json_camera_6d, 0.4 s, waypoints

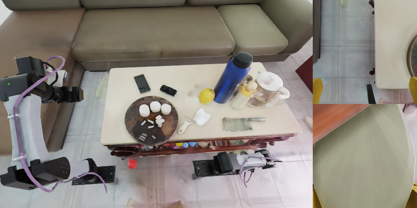R 643 426 1181, 45 -15 88, 79 53 -31, 77. L -380 -33 641, -2 5 100, 100 -6 2, 93. Camera 1290, 0 -53 -85
{"right": {"position": [0.643, 0.426, 1.181], "rotation": [0.422, -0.833, -0.357, 0.787, 0.533, -0.312], "gripper": 0.077}, "left": {"position": [-0.380, -0.033, 0.641], "rotation": [-0.059, -0.997, 0.052, 0.998, -0.058, 0.023], "gripper": 0.093}}

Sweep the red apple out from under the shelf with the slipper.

{"right": {"position": [0.634, 0.426, 1.179], "rotation": [0.402, -0.796, -0.453, 0.746, 0.571, -0.342], "gripper": 0.039}, "left": {"position": [-0.380, -0.033, 0.641], "rotation": [-0.060, -0.997, 0.052, 0.998, -0.059, 0.023], "gripper": 0.093}}
